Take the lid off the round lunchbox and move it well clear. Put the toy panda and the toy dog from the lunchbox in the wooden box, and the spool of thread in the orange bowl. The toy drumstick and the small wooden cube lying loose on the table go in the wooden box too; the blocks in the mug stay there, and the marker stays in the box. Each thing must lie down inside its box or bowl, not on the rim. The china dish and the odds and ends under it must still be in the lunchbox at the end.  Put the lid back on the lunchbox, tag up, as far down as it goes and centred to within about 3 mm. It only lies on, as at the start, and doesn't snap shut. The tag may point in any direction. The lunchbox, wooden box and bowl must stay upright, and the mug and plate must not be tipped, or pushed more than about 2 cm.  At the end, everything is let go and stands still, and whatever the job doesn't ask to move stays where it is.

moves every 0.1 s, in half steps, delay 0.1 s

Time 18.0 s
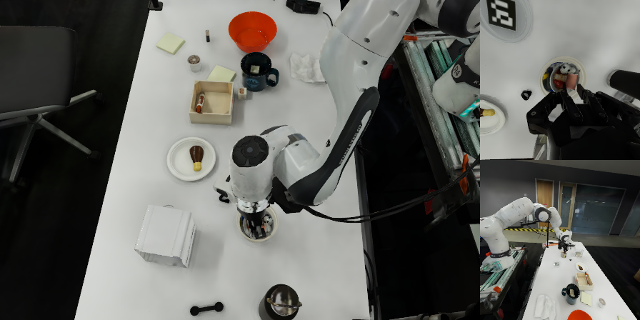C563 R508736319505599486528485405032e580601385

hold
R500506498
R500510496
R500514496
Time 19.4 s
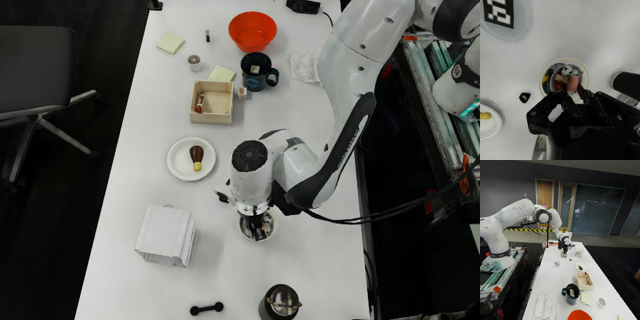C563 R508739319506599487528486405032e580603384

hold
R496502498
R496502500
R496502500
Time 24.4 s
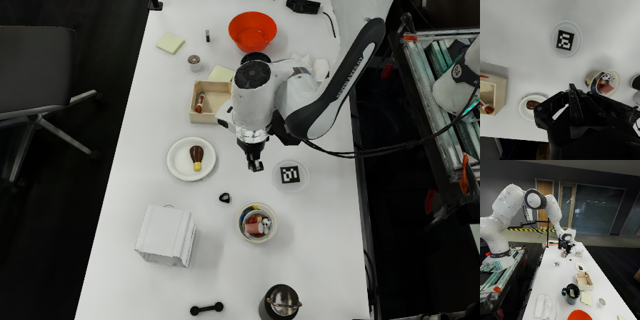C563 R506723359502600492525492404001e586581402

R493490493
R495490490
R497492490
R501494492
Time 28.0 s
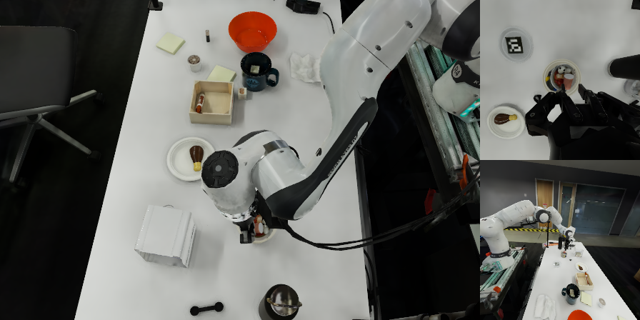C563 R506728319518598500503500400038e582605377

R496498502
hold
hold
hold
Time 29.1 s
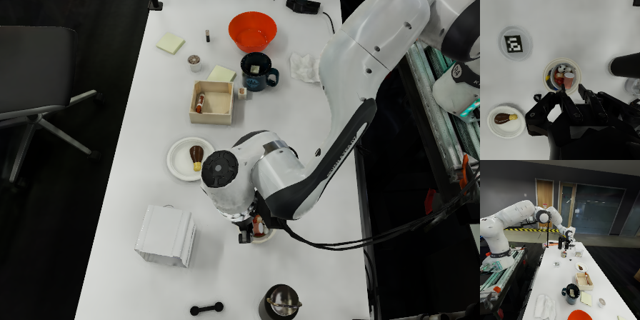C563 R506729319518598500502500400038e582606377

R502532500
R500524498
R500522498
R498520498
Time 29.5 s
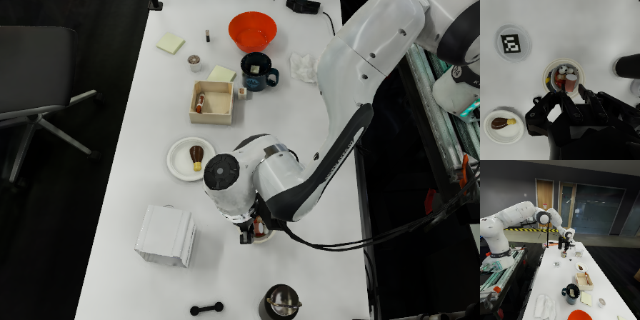C563 R506733320518598500501500400038e581608377

R498520498
R500520498
R502522498
R504522500
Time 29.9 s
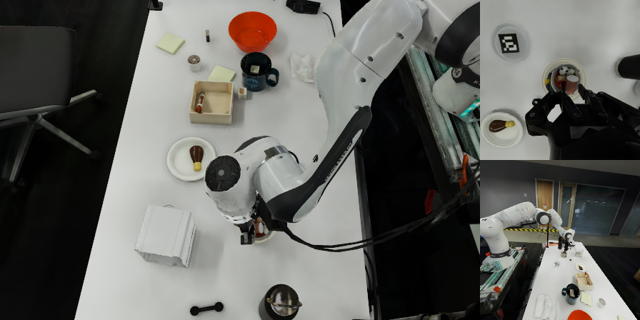C563 R507736320518598500501500400038e581609377

R502518498
R502512498
R500506498
R500504498
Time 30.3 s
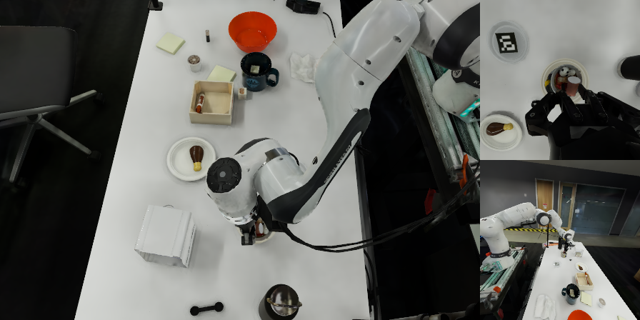C563 R507738320518598500501499400038e581610377

hold
hold
hold
hold
hold
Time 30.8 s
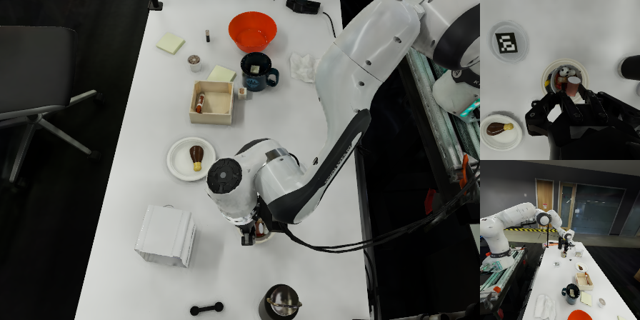C563 R507738320518598500501500400038e581610377

R498502498500500500462
R498500498500500500462
R498500500500500500466
R498500500500500500476
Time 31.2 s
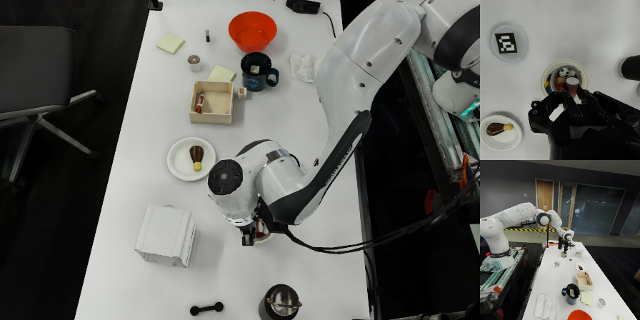C563 R508738320518598500501500400021e581610377

R498500500500500500480
R498500500500500500480
R498498498500500500480
hold
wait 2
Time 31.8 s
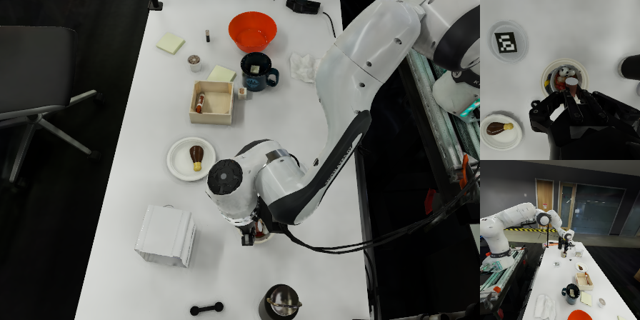C563 R507738320517598500501500400021e581610377

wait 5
R502482504
R502464504
R503448506
R505432508
R511410509
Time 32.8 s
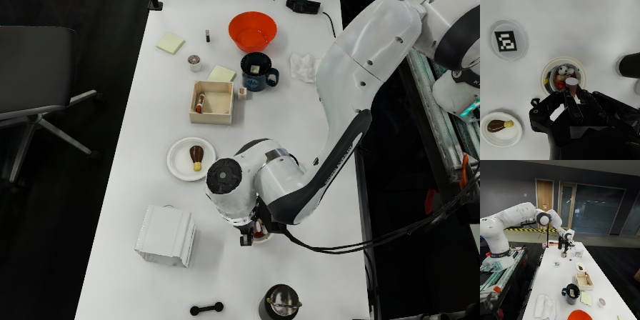C563 R505735319516599500501500400020e581609377

R515392511
R521392552500500498490
R526398594500498500490
R532428652500496500490
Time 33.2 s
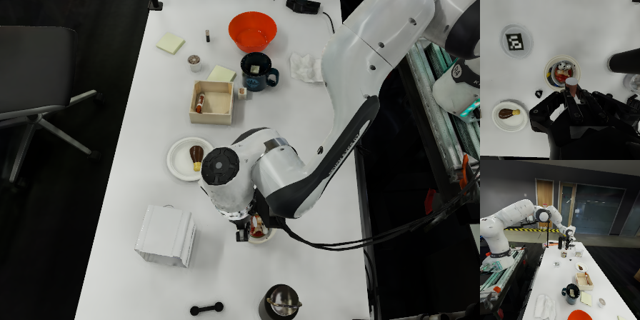C563 R503724320515599501501500400020e583602379

R533454690498494502490
R535474710497490506490
R539484711497490506490
R543486707497488508490
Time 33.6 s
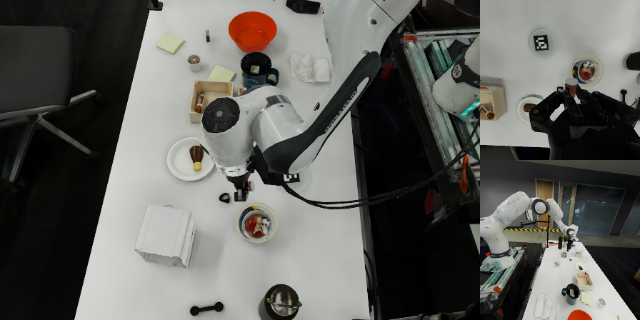C563 R502718349512599501501501400020e585588390

R544482699497488508490
R543480693497486510490
R541478689497486510490
R539478689497486510490
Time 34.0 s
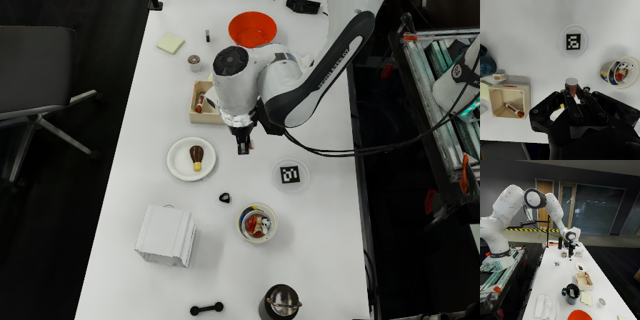C563 R502719379508600501504501400020e587580403

R537478687495486510490
R535480686495488510490
R532482684497488510490
R532482682497488510490
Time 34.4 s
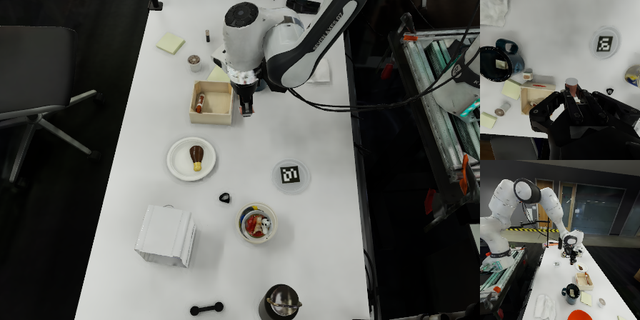C563 R503718405504600501507500400020e589576413

R530484678497486510490
R528484676495486512490
R524484677495488512490
R522486677495488512490
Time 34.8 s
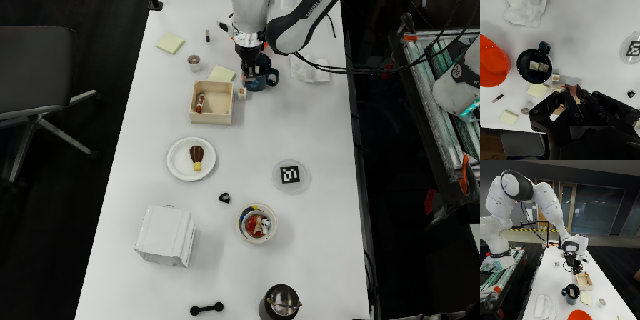C563 R504718434499600501511501401020e592575425

R519488673495488512490
R513490670493488513490
R503492666493490513490
R495498665491490515490
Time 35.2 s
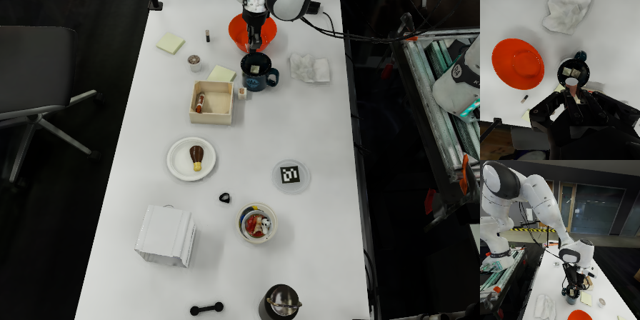C563 R508716468495600502516503401020e596576438

R491502665491490515490
R489520652491490513490
R488536640491490513490
R486564596491492509490
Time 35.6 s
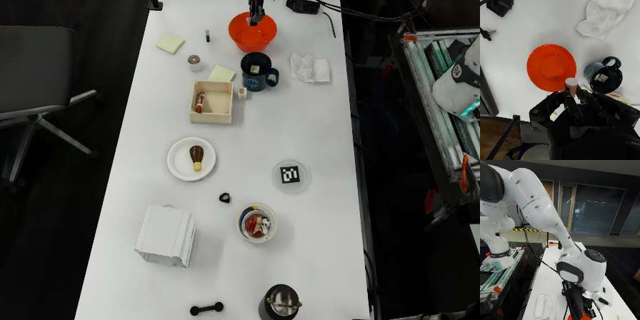C563 R508716492490599502518504402020e598581448

R485586560489492507490
R482604522490494505490
R480612502490496505490
R479606494493496507490
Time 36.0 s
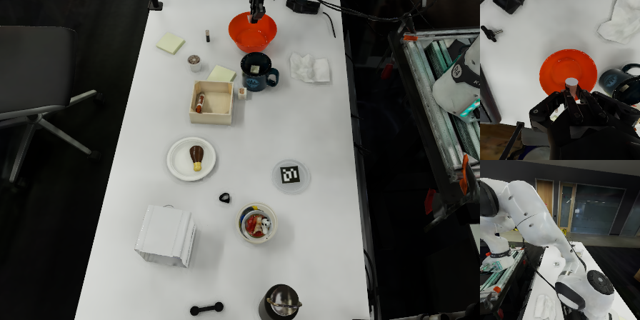C563 R509728503490599500520502402020e596591456

R480600496495496509490
R480578498497496508490
R482558500497498508490
R482542502499498508490
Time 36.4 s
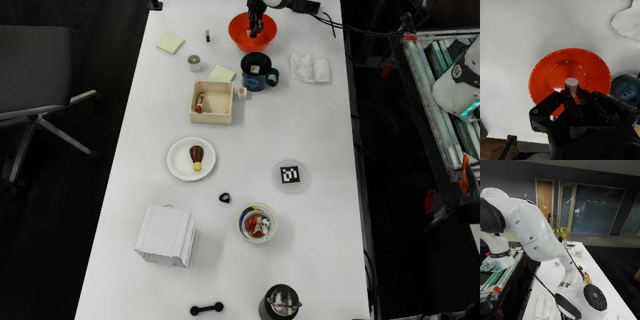C563 R509743502490599498520500402020e593602459

R484534501499498508490
R486522501499496506490
R488512499499496506490
R488502499499496506490
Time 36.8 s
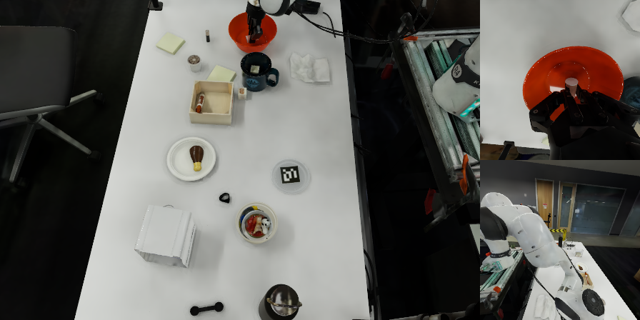C563 R508749502489599498520500402020e592608460

R490498499499496506490
R490496499499496506490
R492496499499498506490
R494498497
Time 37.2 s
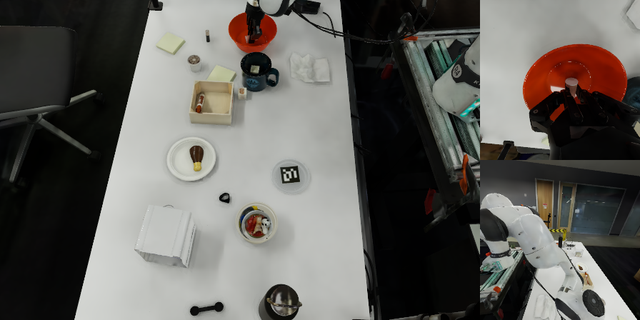C563 R507749503488599498521500402020e592608460

R496498496
R500500496
R502500496
R504500498
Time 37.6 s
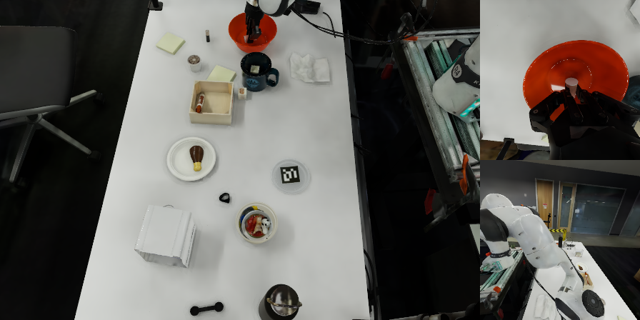C563 R506749502486599498521501402020e591609460

R504498498
R506498499
R506498499
R504498498
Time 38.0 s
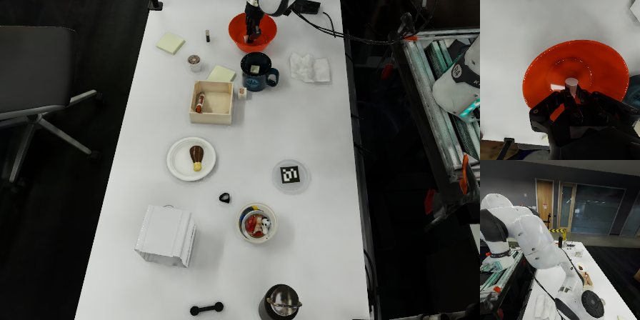C563 R506749502486599497521500402020e592609460

R504498498
R502498498
hold
R502496500
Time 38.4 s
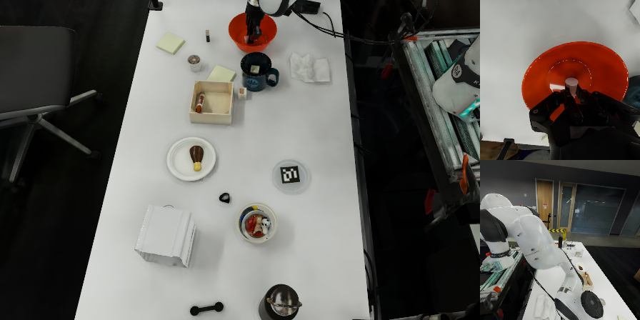C563 R506749502486599497521500402020e592609461

R502496500
R502496500
R502496500
R502496500
R502496500
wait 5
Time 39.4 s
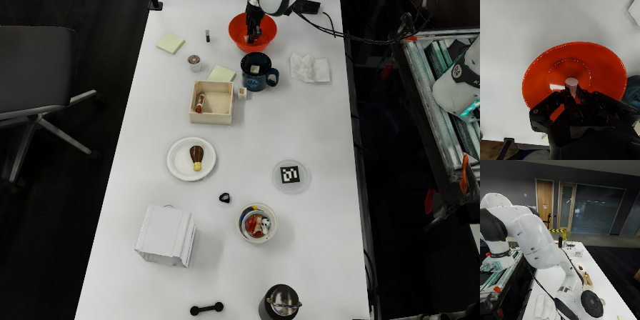C563 R507748502486599497521500402020e592608460

hold
hold
R500500502500500498516
R500500502500500498516
R500500502500500498516
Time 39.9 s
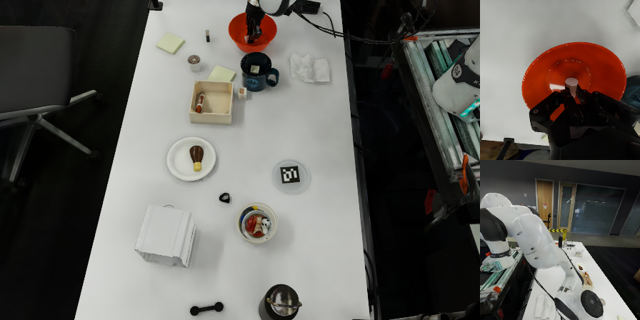C563 R507749502486599497521500402028e592608460

R500500502500500498508
hold
hold
R504478500
R508456499
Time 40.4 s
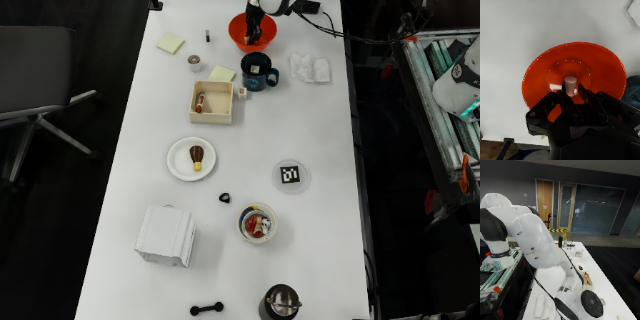C563 R507748502486599497521500402036e592607460

R510432499
R514416495
R517390490
R517370486
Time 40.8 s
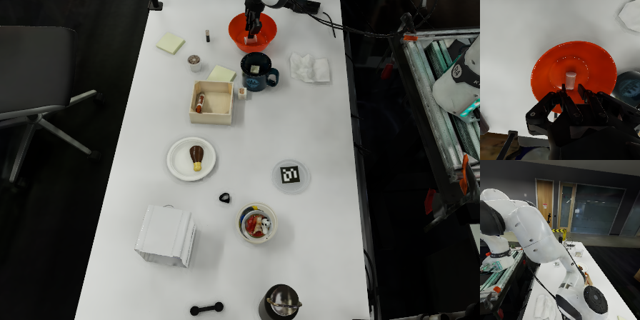C563 R506740503486599498522501402036e593602459

R509378445499502492500
R501392403499502488500
R491434352502504480500
R484470321504504476500
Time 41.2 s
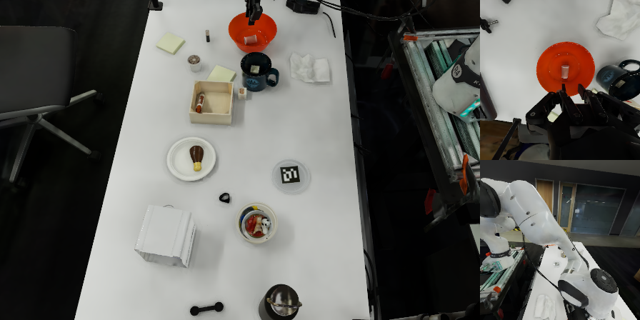C563 R505723498489599497523500403036e595589454

R481496313507502471506
R480508321509502471506
R479508333511504471506
R476506344513504471500
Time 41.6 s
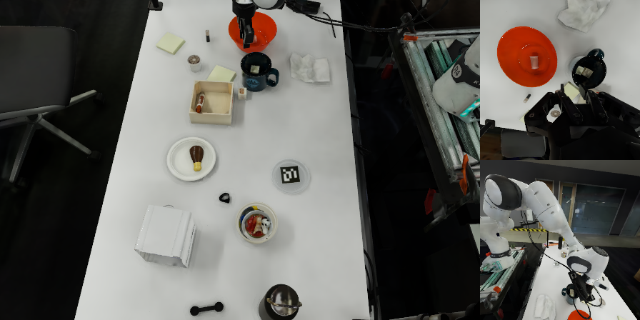C563 R501720467503600497523497403042e590584440

R471504358514504473500
R466508370514504475500
R472536412511504483500
R480566452509504489500
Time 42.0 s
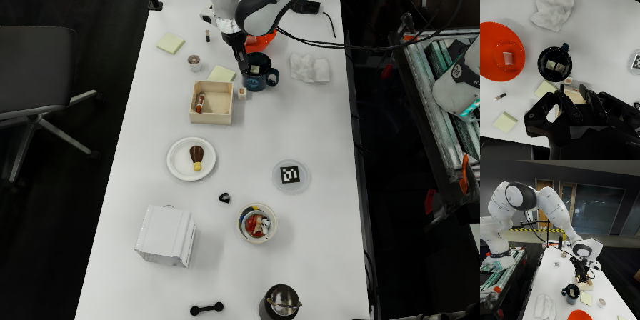C563 R499719439518598501523497403043e585586427

R485566491508504495500
R487556513508504497500
R483534518506504499500
R479520514506504501500
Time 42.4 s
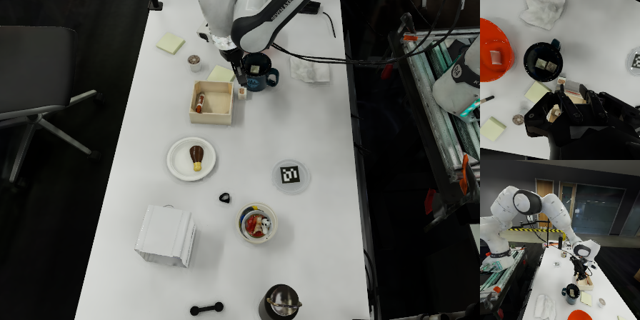C563 R500726437521598502522497403043e582590425

R479512508506502501500
R480512506506502501500
R486514503
R492514501
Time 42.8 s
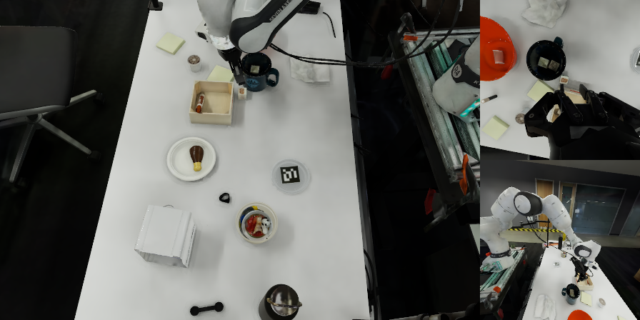C563 R498726438520598504521499402043e581592425

R496510498
R498504500
hold
R502494502
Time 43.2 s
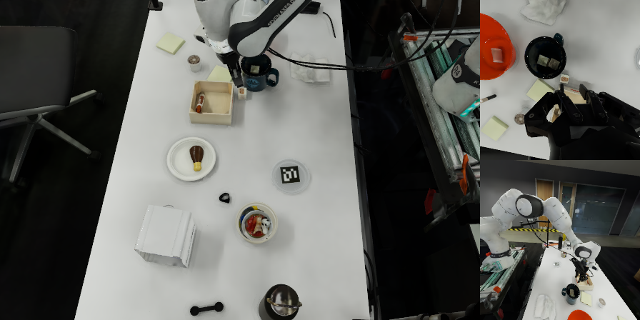C563 R497728438520598505521500402043e580593425

R502494502
R504496500
R504496500
R504496500
R504496500
R504496500
R504496500
R504496500
R504496500
R504496500
R504496500
R504498498
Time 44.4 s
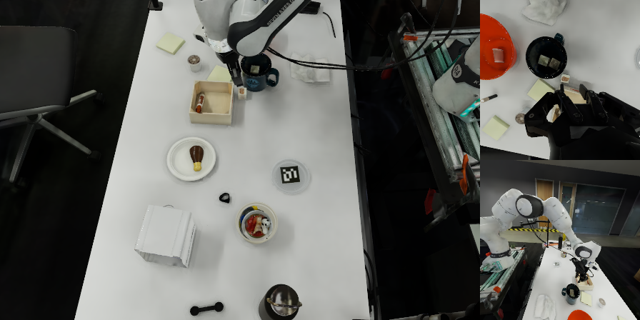C563 R497728438521598505521500402043e580593424

R504498498
R504500498
hold
hold
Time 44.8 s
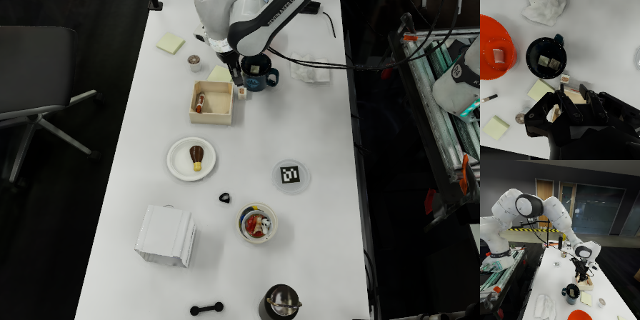C563 R497727438521598505521500402043e580593424

hold
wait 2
R504506500502476504500
R508512499507452507500
R512516497509434511500
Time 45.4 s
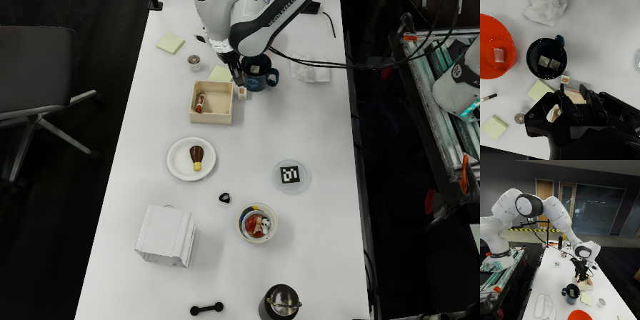C563 R498728439520598508529502404043e581592424

R515518493509424513500
R517516492511420513500
R518514496511420511500
R518510496511418511500
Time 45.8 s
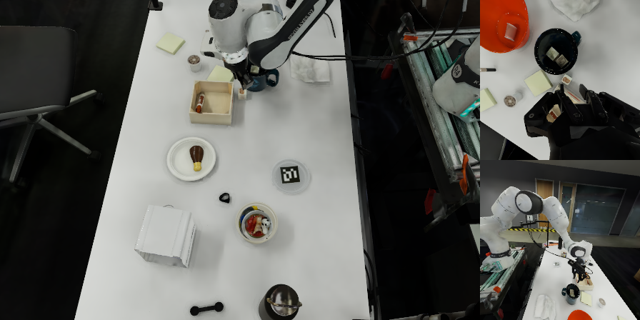C563 R500731438509598520563510423043e582589422

R518510494509418511500
R516510495509418511500
R516510495509418511500
R513512493509418511505
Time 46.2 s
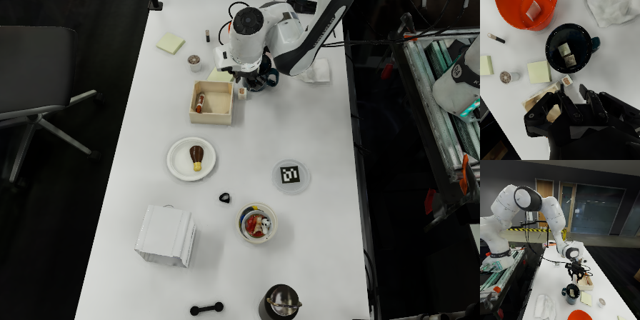C563 R502733438496597526585517451043e583586420

R509512491509418511505
R507516491507428509500
R503520492507436509500
R495528494505458506500
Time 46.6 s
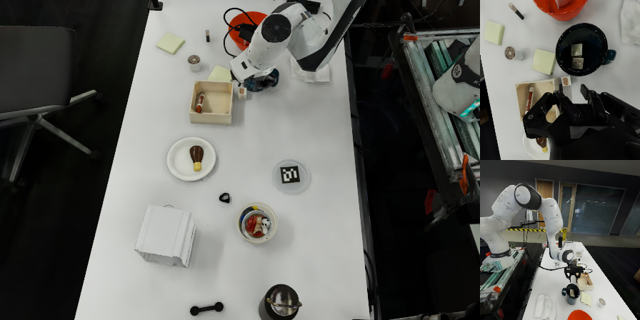C563 R504735438481594527597523488049e583585417

R490540497502474504500
R482552498498486502500
R474558500498492502500
R470548503496494504500
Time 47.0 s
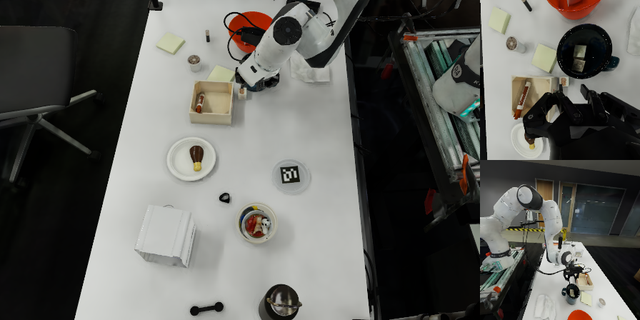C563 R506738439477594526597523500049e582587415

R468538501496494504500
R470528499496494504500
R474522496498496504500
R475518494496496504500
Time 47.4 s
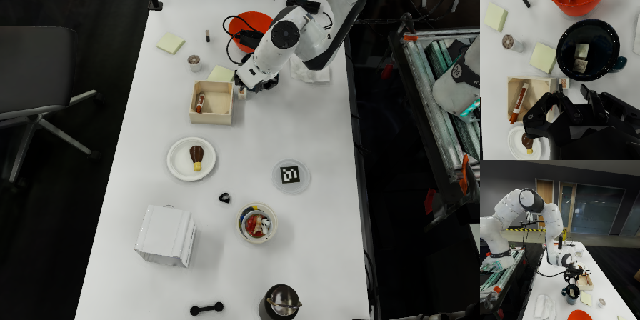C563 R505741439477594526597524501049e580590415

R477518494496496504500
R482518496
R488516499
R492510501
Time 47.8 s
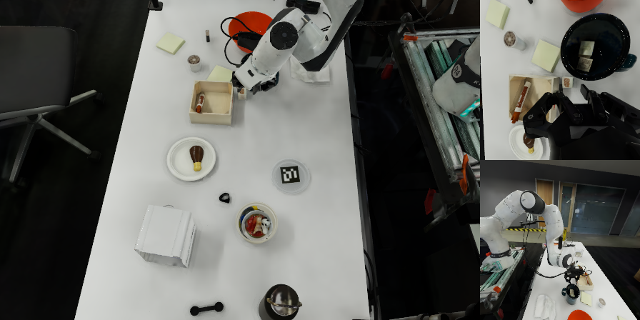C563 R503742439475594525597525502049e580592415

R496504502
hold
R502494500
R502494500
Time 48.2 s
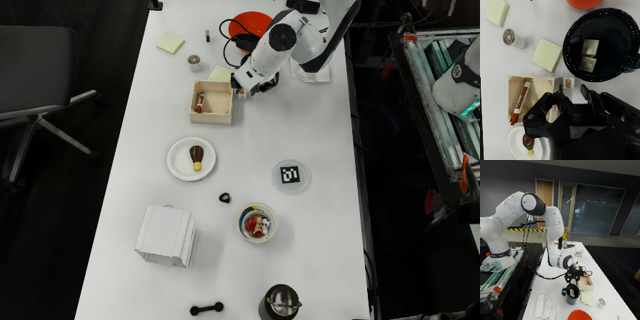C563 R501744439475594524597525503049e579594415

R504494498
R504494498
R504494498
R504494498
R504494498
R504494498
R504496498
R506496497
R506498497
R506500497
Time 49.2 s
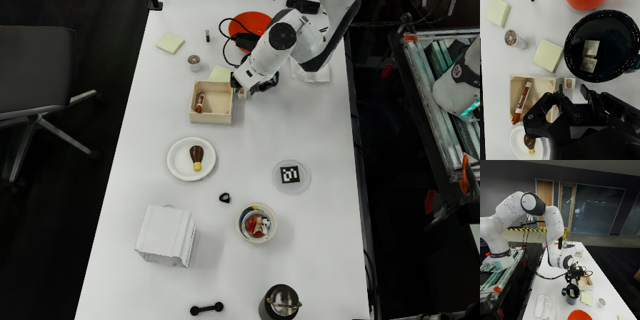C563 R501743439474594524597526502049e579594415

R506500499
R504500500
hold
hold
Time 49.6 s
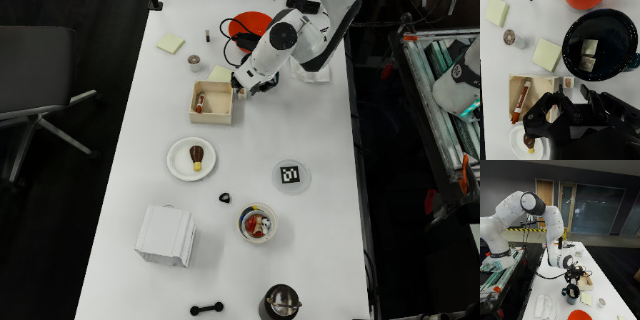C563 R502743439475594524597526502049e579593415

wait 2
R496504504504498504500
R492508505507496509500
R489512507509496513500
R484520503509494515500
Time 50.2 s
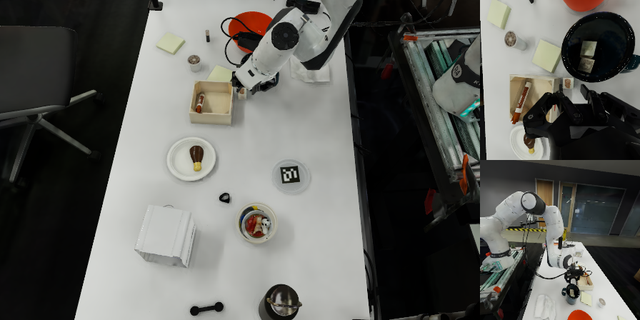C563 R502742440472593525596528502049e579594411

R484528499507494511500
R484532497505494508500
R482530502503494506500
R476526506503496506500
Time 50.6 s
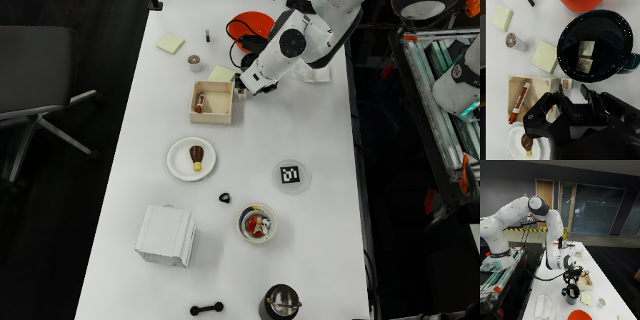C563 R504746439470591527595531504049e577599402

R473524508503496506500
R472522506503496506500
R472518500501496506500
R472514498501496506500
